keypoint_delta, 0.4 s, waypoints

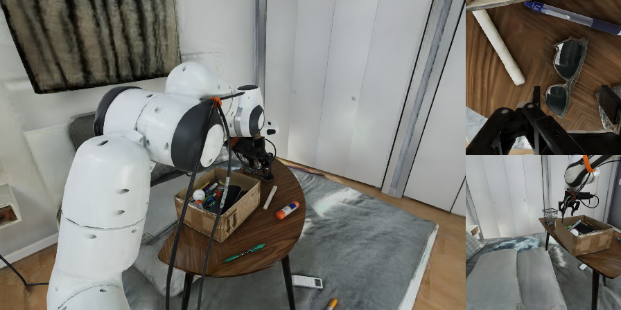R 80 502 856, 11 98 16, -72 -4 70, 64. Camera 590, -2 45 89, 100 5 0

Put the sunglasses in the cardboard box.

R508522522511497491505503501
